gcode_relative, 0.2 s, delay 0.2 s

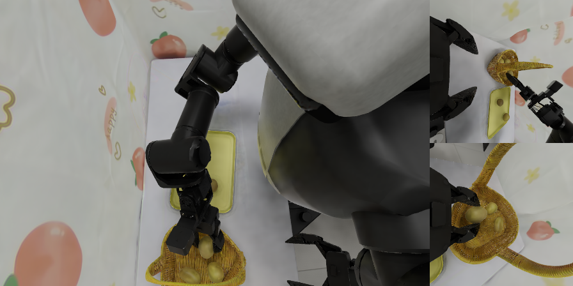R 240 212 82, -1 61 -79, 92 -31 -26, 49. L 27 263 115, 80 -12 -58, -14 -99 1, 92. Camera 207 134 808, -3 -32 -95, -99 10 0

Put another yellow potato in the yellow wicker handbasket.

T1 G91 G1 X-2.0 Y4.4 Z-16.4 A-0.1 B0.3 C0.6 S32.7
